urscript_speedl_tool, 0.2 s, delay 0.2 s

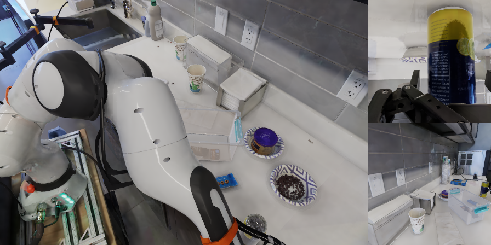R 182 679 196, 54 43 72, -80 -1 60, 85. Camera 758, 0 75 66, 100 0 0

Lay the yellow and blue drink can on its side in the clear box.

speedl(in_tool([0.002, 0.000, -0.001, -0.02, -0.01, -0.01]), a=5)
rq_move(184)
